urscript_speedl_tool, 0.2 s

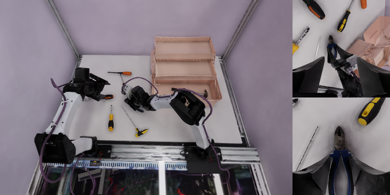R -103 921 522, -61 65 46, 53 -11 84, 42. L -241 745 510, 16 78 61, 42 -61 67, 70. Camera 944, -1 85 52, 100 1 0

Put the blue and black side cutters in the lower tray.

speedl(in_tool([0.060, 0.003, -0.091, 0.00, 0.00, 0.00]), a=5) # right
rq_move(255) # right
speedl(in_tool([0.000, 0.000, 0.000, 0.00, 0.00, 0.00]), a=5) # left
rq_move(60) # left
